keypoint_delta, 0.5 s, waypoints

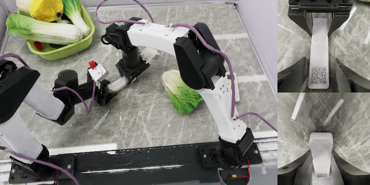R -42 695 452, 9 99 7, 60 0 -80, 35. L -104 682 404, 76 30 57, 60 -1 -80, 58. Camera 715, 0 87 49, 100 0 0

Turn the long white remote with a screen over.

R503505499509499498503498505 L500500500503500496497500504
